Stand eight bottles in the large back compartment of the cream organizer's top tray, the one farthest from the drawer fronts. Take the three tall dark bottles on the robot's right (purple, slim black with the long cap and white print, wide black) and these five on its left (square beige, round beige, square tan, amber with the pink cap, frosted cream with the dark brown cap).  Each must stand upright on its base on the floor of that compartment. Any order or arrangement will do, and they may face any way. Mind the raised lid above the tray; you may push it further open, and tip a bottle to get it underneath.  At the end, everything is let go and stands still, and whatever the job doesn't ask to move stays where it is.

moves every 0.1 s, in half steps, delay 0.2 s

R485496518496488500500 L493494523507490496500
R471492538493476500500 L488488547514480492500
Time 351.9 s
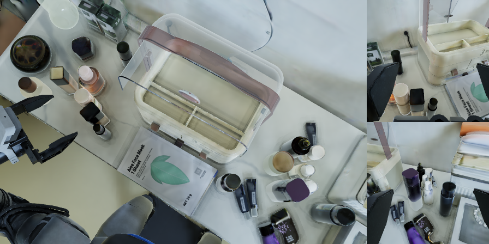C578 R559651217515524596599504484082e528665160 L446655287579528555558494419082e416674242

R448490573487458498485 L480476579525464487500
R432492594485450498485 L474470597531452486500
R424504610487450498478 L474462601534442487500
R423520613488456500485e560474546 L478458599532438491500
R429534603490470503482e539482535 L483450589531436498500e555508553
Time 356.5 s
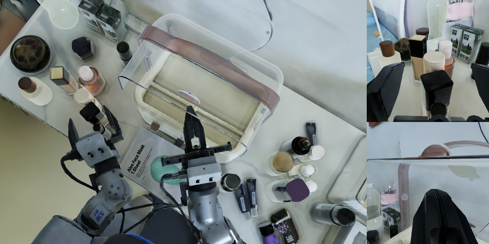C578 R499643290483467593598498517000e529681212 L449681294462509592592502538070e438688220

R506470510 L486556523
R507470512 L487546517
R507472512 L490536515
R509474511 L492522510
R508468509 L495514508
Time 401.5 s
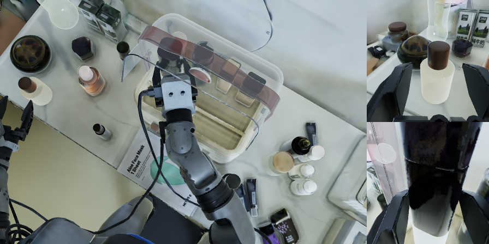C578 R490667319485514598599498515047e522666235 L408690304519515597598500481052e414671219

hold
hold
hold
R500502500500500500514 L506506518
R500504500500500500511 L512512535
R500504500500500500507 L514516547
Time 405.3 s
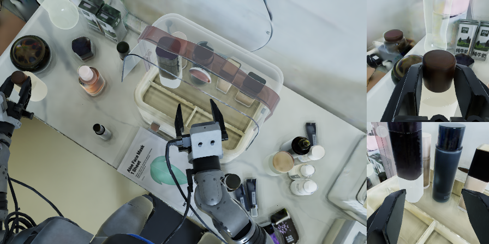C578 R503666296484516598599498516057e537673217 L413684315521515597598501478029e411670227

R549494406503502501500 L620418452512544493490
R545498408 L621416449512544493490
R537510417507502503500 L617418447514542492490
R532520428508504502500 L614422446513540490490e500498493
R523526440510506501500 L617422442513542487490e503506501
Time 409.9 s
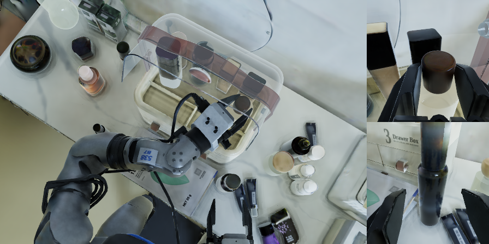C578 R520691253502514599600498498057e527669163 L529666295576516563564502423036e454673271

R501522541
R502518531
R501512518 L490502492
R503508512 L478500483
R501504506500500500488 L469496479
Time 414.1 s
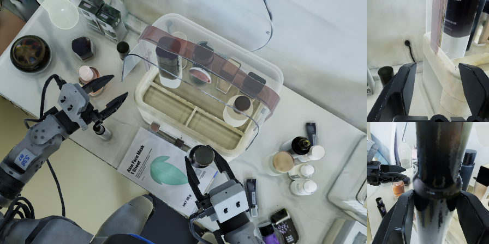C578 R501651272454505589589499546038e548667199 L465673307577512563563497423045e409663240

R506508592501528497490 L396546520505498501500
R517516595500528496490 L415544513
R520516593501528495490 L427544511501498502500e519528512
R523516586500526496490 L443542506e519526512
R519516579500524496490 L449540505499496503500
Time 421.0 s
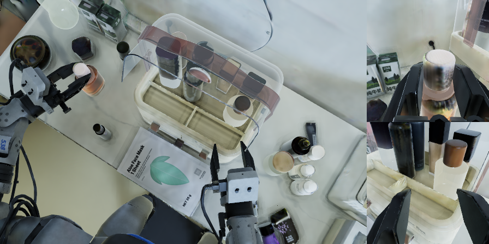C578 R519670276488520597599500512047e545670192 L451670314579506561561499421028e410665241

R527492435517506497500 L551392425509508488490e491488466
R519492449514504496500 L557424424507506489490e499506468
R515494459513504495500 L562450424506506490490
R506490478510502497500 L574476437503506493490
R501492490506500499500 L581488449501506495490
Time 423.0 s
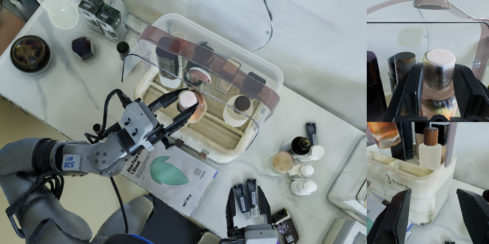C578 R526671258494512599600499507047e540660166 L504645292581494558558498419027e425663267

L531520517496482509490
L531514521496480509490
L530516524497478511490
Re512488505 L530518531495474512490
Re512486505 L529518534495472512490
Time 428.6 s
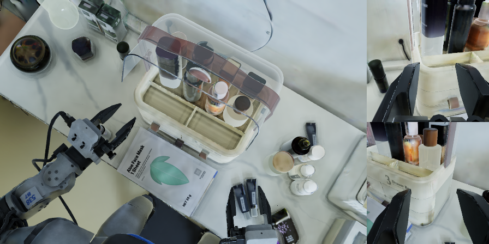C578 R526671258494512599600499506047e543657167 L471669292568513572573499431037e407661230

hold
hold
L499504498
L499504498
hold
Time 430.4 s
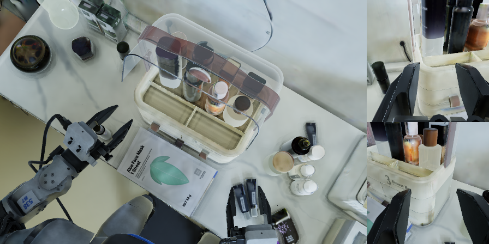C578 R526671258494512599600499506047e543657167 L471668291569511572572501431037e407660228

done
